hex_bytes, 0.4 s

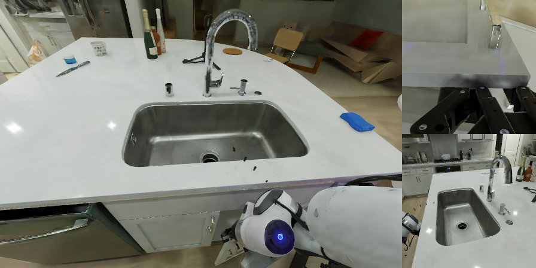R 147 736 211, -13 94 31, -92 0 -39, 26. Camera 1277, 2 69 73, 100 -3 0

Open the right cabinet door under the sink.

A1B80F7577B19246B2B64
